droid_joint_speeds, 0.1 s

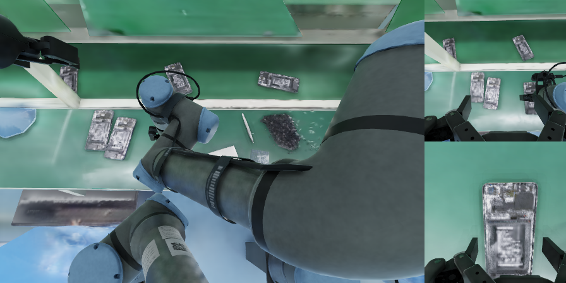R joints -31 -110 -117 -44 90 58, 379 132 21, 0 0 -100, 0 -100 0, 87. L joints -46 -54 -111 -83 71 40, 375 303 418, 47 2 -88, 1 -100 -2, 88. Camera 76 -4 749, 39 1 -92, 1 -100 -1

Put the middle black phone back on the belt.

[-0.01, -0.05, -0.02, 0.06, 0.00, -0.01, 0.00, 0.00, 0.00, 0.00, 0.00, 0.00, 0.00, 0.00]
